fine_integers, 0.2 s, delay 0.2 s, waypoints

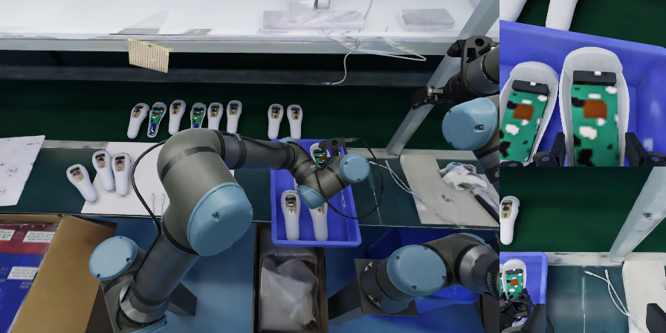R 373 -437 415, 45 1 -90, 1 -100 0, 87. L 398 -225 85, 59 3 -81, 17 -98 8, 56. Camera -190 11 953, 55 4 -83, 4 -100 -2
37317,-43664,41494,-30511,-160,-7180,8710,39759,-22542,8468,29477,2871,9592,5595

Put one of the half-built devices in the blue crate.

37318,-43664,41497,-30511,-160,-7180,8709,39696,-22463,6620,29506,2606,9362,1634
